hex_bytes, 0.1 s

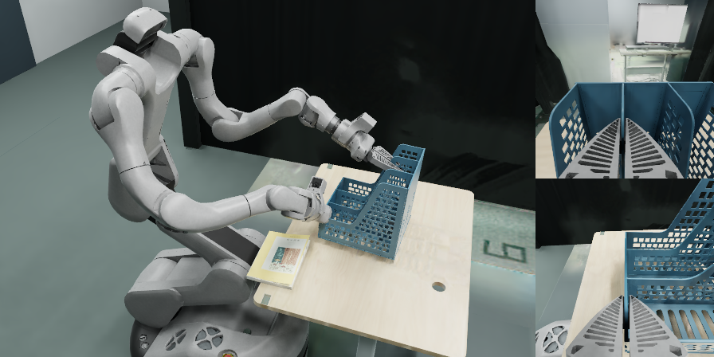R 191 1050 1332, 33 65 68, 90 -1 -43, 7. L 418 892 1351, 81 43 -39, -43 -1 -90, 5. Base. Camera 1136, 0 56 83, 100 0 0

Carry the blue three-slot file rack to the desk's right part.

83B7F68037D67F5812FFF8317F57EE7E4805814FFF800800800
